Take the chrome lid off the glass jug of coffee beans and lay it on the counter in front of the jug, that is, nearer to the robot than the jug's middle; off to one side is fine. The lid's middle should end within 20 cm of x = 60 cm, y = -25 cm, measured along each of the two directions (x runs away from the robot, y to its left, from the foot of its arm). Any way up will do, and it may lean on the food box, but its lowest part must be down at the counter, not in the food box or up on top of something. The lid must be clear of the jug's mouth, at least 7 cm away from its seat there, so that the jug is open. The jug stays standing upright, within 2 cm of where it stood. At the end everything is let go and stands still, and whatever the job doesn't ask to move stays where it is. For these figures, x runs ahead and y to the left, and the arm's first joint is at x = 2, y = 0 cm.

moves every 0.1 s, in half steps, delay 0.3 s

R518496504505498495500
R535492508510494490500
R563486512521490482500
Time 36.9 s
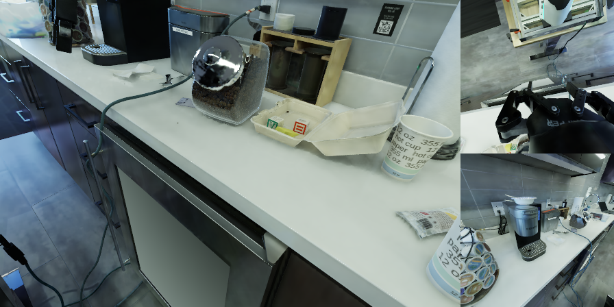C533 R425531368483596478445509583088e340426324

R583480513528486478500
R600474513533482473500
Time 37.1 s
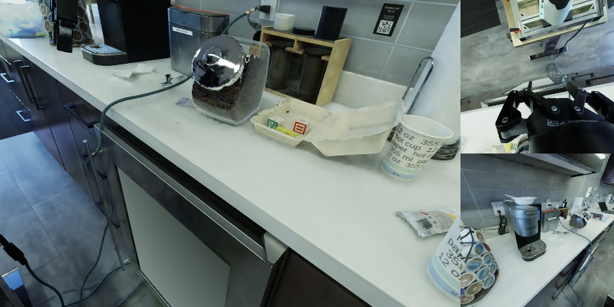C533 R425531369484596478445509583088e340426324

R607470516538480470500
R609470519540480468500
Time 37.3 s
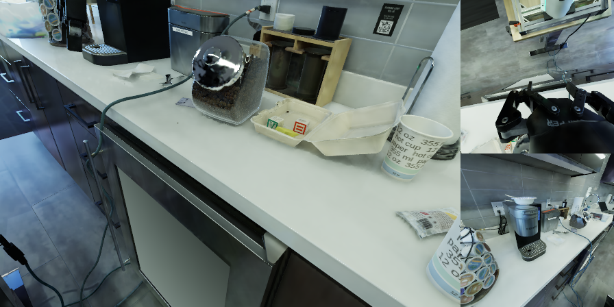C533 R430530371489598482443508582088e340426324

R608470523540480468500
R608472523540480468500
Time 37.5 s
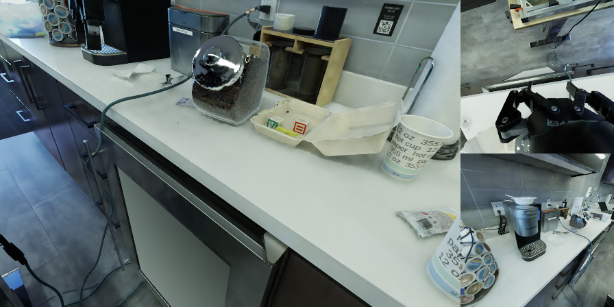C533 R440528372499600492439506579088e341426323

R607476525540478468500
R609484527538478468500
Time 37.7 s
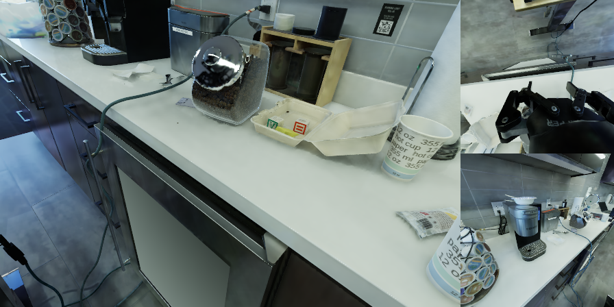C533 R449526374507600502436503577088e341426322

R610488529538478468500
R611492534536478467500
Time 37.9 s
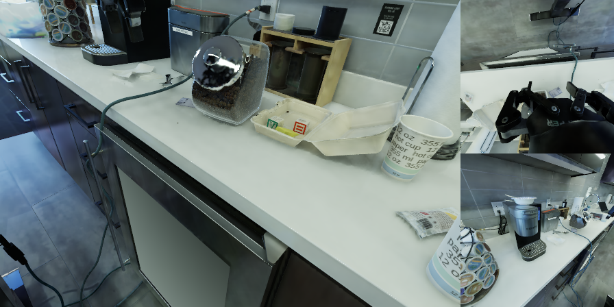C533 R456524375514599510434501575088e342426322

R613492534536478467500
R611494534532480468500
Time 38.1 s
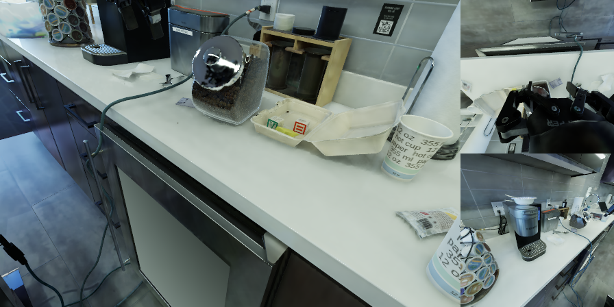C533 R466522377523594524429499571088e344426322

R608496531528482469500
R592498527520486474500
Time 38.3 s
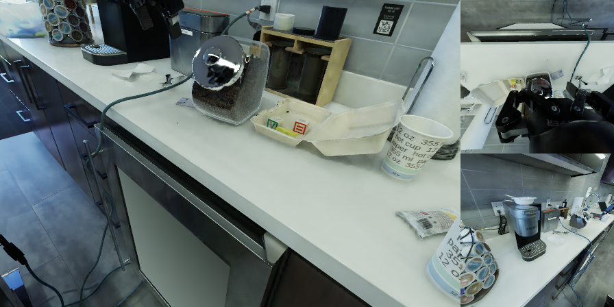C533 R471521379527591533427498568088e347426322

R579500524515488479500
R554500516507492485500
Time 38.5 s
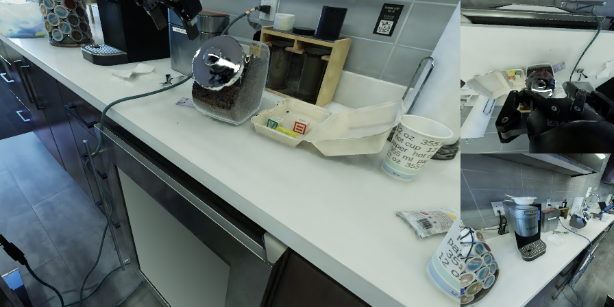C533 R478521381532585543423496564088e351427324

R537498510503494488500
R521496507500496492500
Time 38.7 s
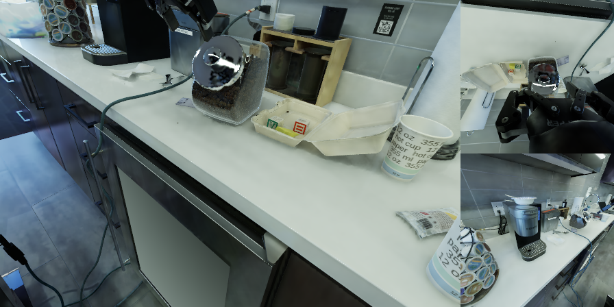C533 R484521383535580549421497562088e355427327

R513494505501498494500
R510494502
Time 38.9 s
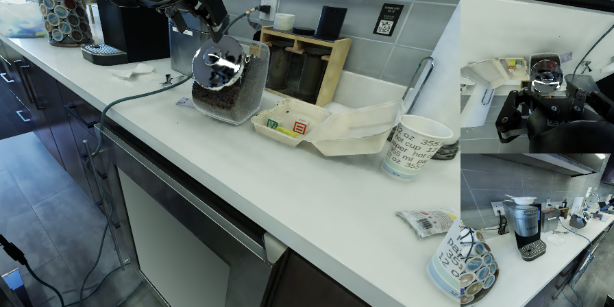C533 R488521384537578551420498560088e358428330

R508494500
R508496500
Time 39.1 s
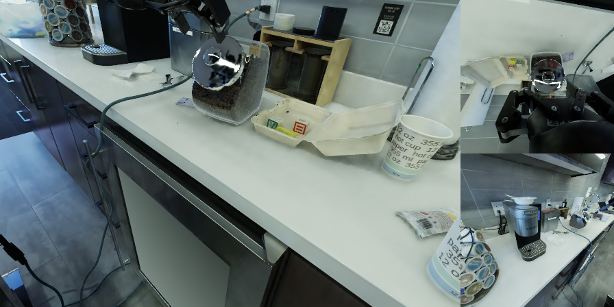C533 R489521385537578551420499560088e359428331

R506500501
hold
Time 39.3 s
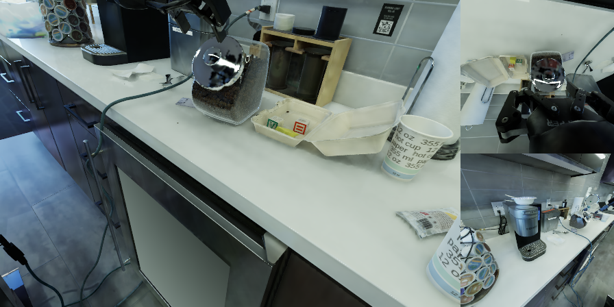C533 R489521385537577552420499559088e359428331

hold
hold
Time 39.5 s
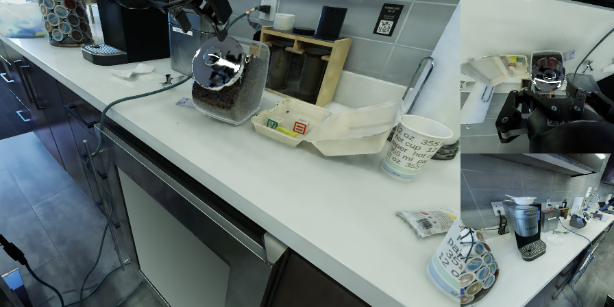C533 R490520385538577552420500559088e359428331

hold
hold
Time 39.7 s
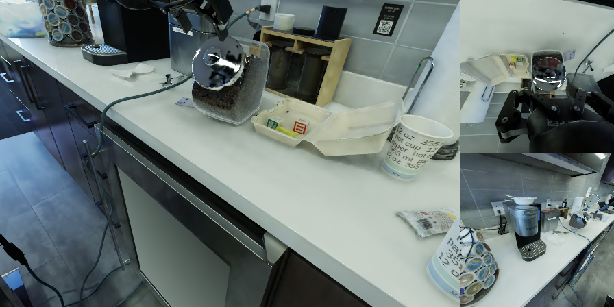C533 R490521385538576552419500559088e359428331

hold
hold
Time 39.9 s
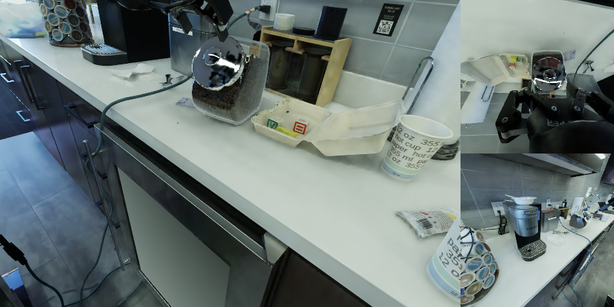C533 R490521385538577552420500559088e359428331

R501518515500494500482
R502534525500490500482
R503544531500488502486
R507546532497490503500
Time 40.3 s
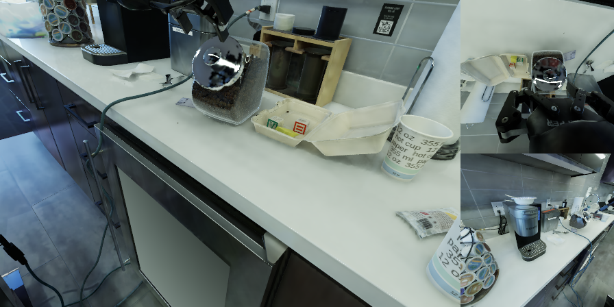C533 R490521385538576552419500559086e359428332

R509540531499492504500
R508530527500494502500
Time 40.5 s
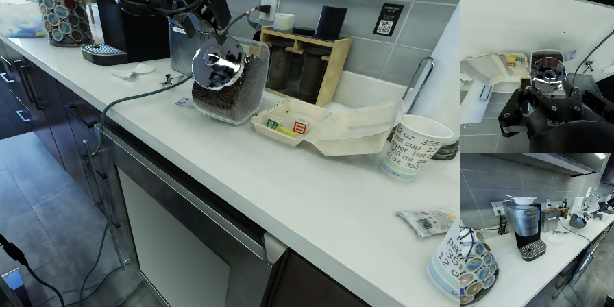C533 R490523386538576553418501558072e360428333

R507524524502494502500
R504518519502494502500
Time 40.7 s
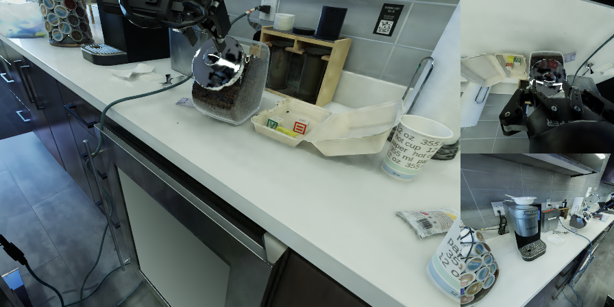C533 R491527389537577553417501556070e363429336

R502514519502494502500
R502514519501496504500
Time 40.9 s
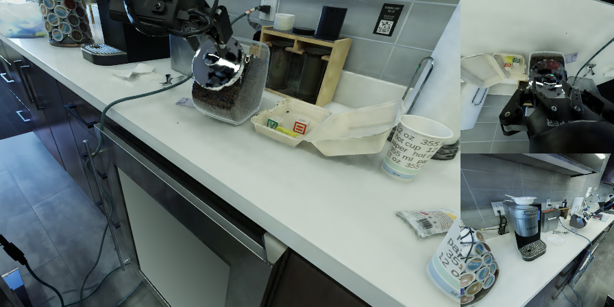C533 R491529390537577553417501556070e364430338

R501514521503496505500
R500514518503496505500
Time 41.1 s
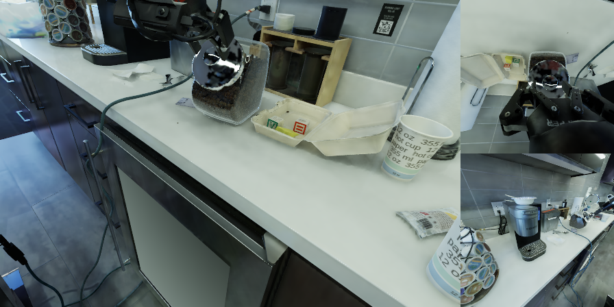C533 R492530391537577553417502555070e365431340

R498510516
R497506512
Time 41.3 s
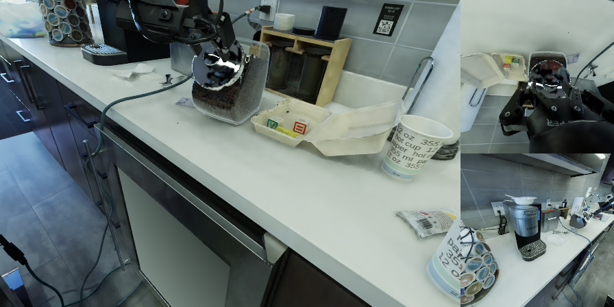C533 R493531392536577553417502555070e366431341

R496504509
R494502509
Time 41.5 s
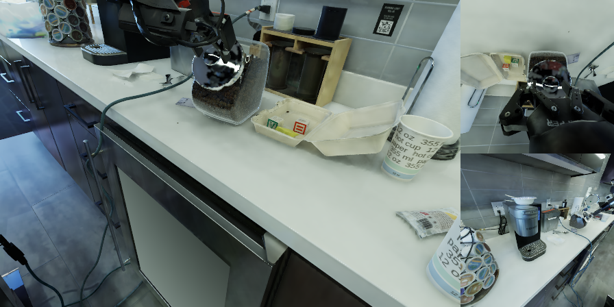C533 R493532392536577553417502555070e367431342

R492500508
R495500505
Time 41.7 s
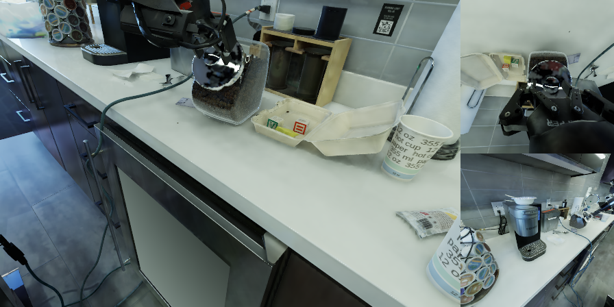C533 R493532393536577552417502555070e367432342

hold
hold
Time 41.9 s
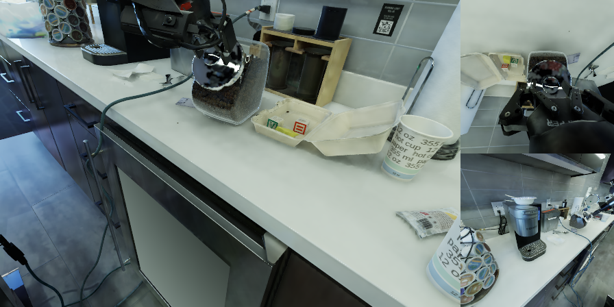C533 R493533394535577553416501554070e367432342

hold
hold
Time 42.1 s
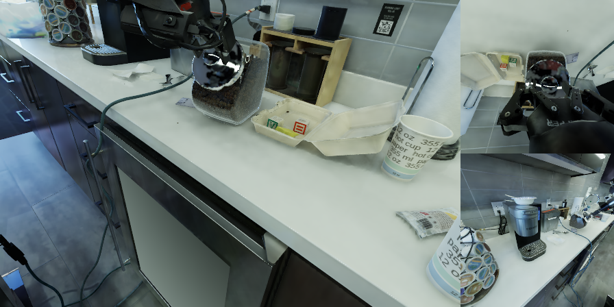C533 R493533394534577554416500554070e367432342

hold
hold
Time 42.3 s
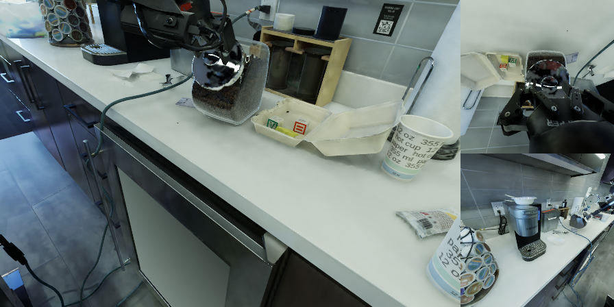C533 R493533394534577554416500554070e368432342

hold
hold
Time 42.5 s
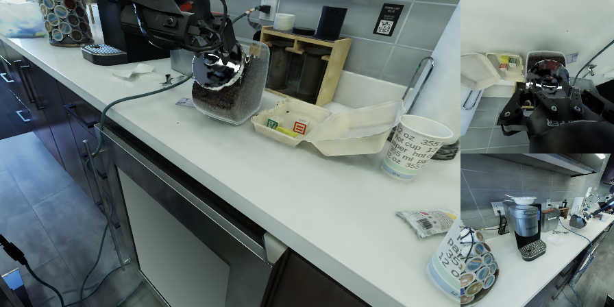C533 R493533394534577554416499554070e368432342

hold
R500500500500500500460
R500500500500500500460
R500500500500500500460
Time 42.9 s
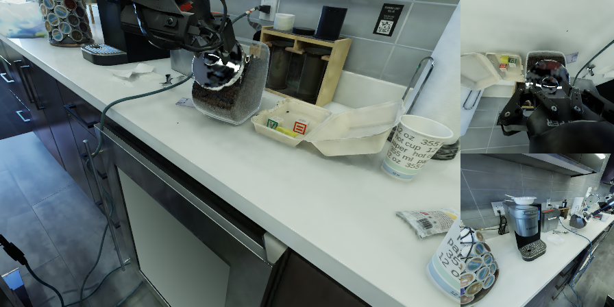C533 R493533394534577554416499554070e368432342

R500500500500500500460
R500500500500500500460
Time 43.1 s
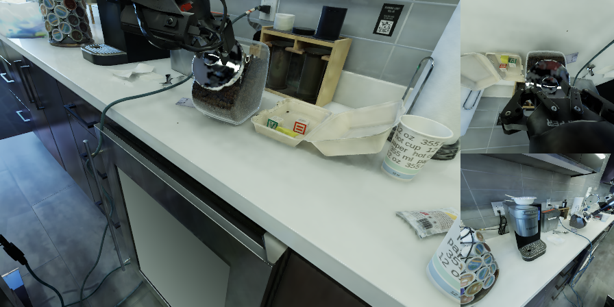C533 R493533394534577554416499554061e368432342

R500500500500500500460
R500500500500500500460
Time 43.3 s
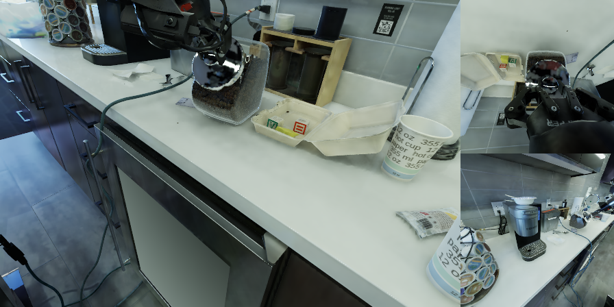C533 R493533394534577554416499554044e368432342

R500500500500500500460
hold
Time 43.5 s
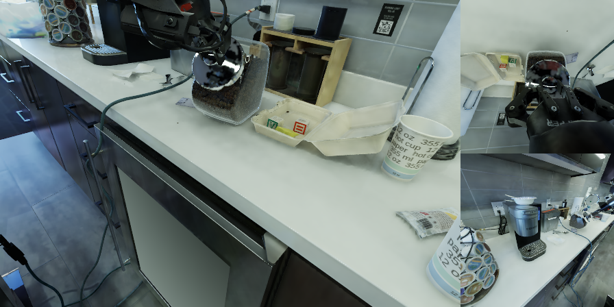C533 R493533394534577554416499554041e368432342

hold
hold
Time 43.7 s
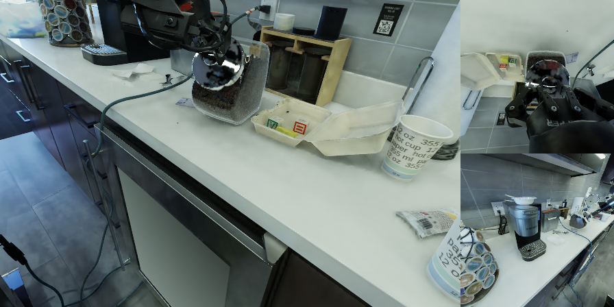C533 R493533394534577554416499554041e368432342

hold
R495494493
R491486486
R484476472
R477466458
R472458436488498506490
R468450415479498512490
R477456396469496518490
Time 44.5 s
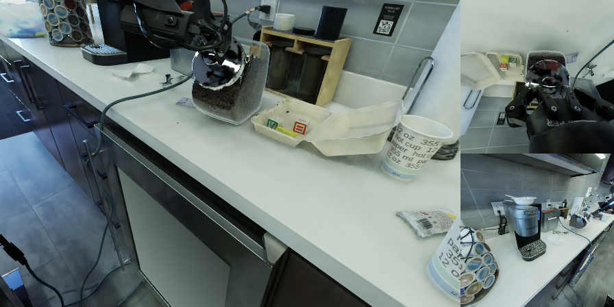C533 R493532393534577554415500553041e367431341

R482464391464496523490
R502484392462496524490
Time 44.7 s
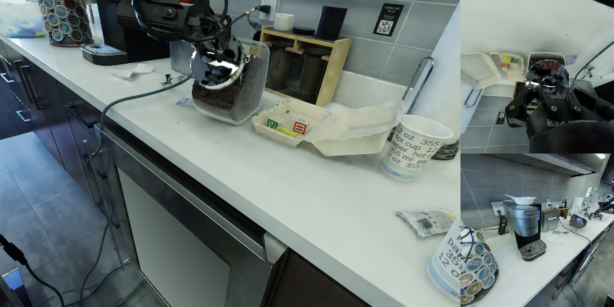C533 R492529388532580550414502551041e365430338

R522502394457496525490
R540528405453496524490
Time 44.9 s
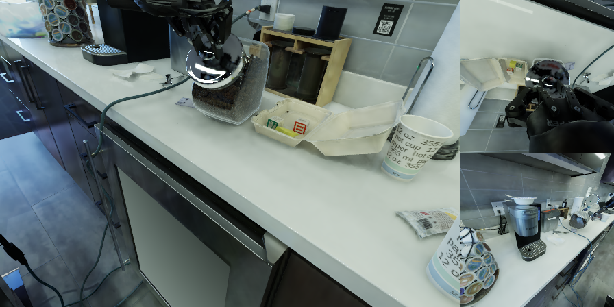C533 R490527379527586544413503549041e364429335

R555552412449496525490
R565578433445496524490
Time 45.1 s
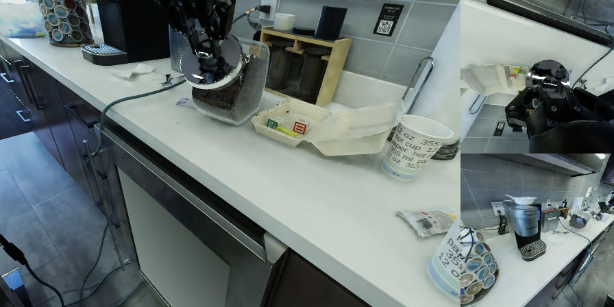C533 R490526373522590538412502547041e364429334

R568594446443496524490
R563604467443496524490
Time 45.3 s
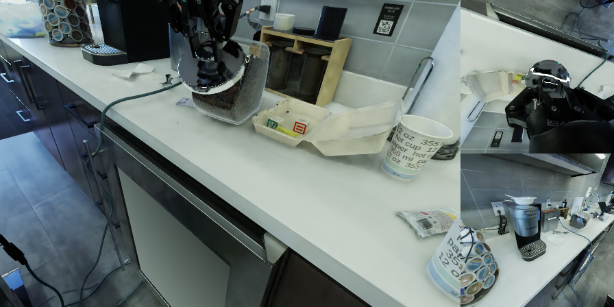C533 R491527366516594530410501544041e367431336

R555608482444496522490
R546606494446496520490
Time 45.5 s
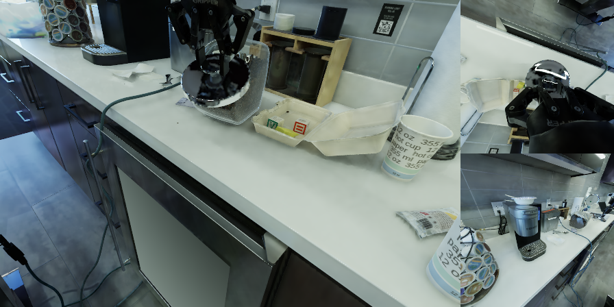C533 R494532361509598519409501541041e374434342

R538602505446496520490
R531588509460500513490
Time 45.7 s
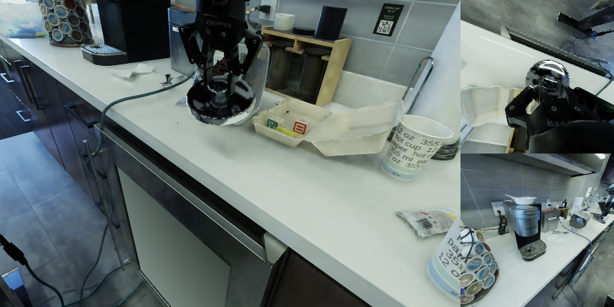C533 R498540359503600507408500538041e381439348

R526576510474502506490
R521560505484504500490
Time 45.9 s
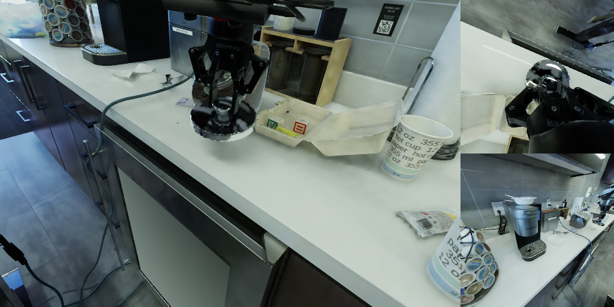C533 R500551359495600492406498535041e389448356

R515544499490506498490
R515528497493506494490
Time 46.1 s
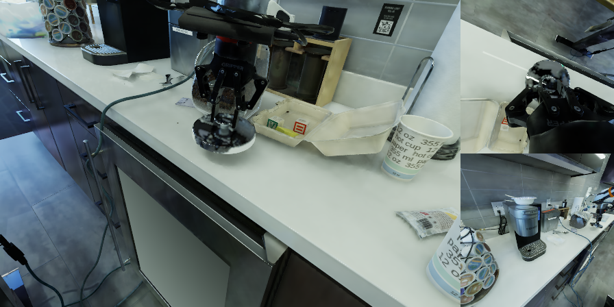C533 R501557360492599486406498534041e392452360

R517518498495506493490
R516508500497506493490
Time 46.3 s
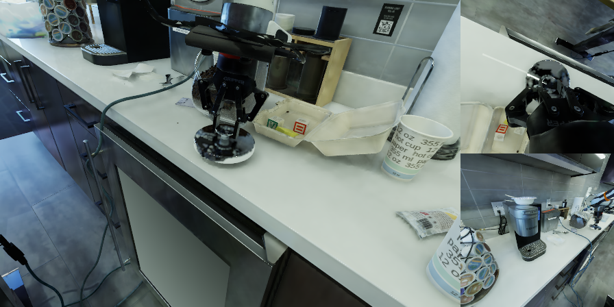C533 R501563361491598482406497533041e395456362

R514502501497506493490
R514502503497506493490
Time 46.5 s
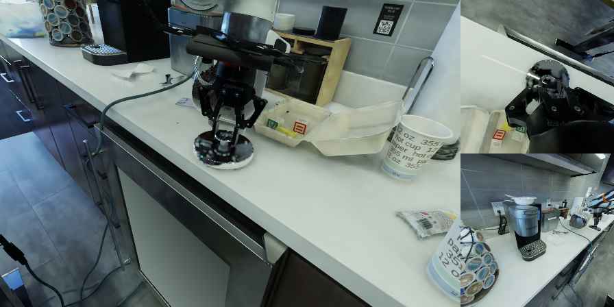C533 R501565361490598481406497533041e396458363

R512502503497506493490
R512502503497506493490
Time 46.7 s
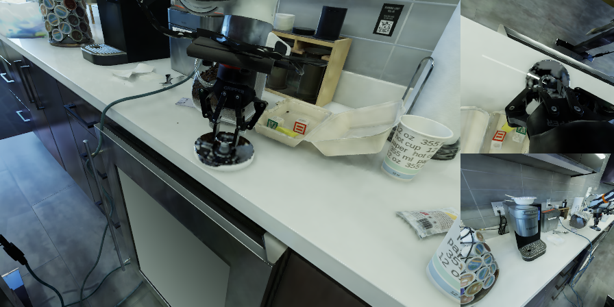C533 R501566360490598482406497534041e396458363

R512502503497506493490
R510500502497504495490
